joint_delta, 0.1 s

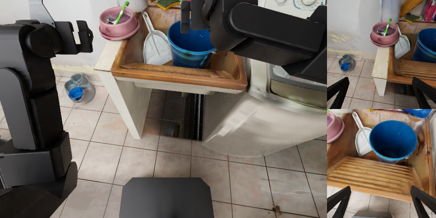R joints -69 24 78 -108 -40 -74 78, 633 -87 499, 71 4 -71, 6 -100 0, 93. L joints 20 -15 3 121 14 5 -78, 583 272 500, 88 0 -48, 0 -100 -1, 100. Torso joints 14. Base. Camera 216 24 742, 49 0 -87, 0 -100 0

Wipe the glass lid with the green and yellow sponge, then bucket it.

R500500500500500500500499 L500500500500500500500499 B510498505
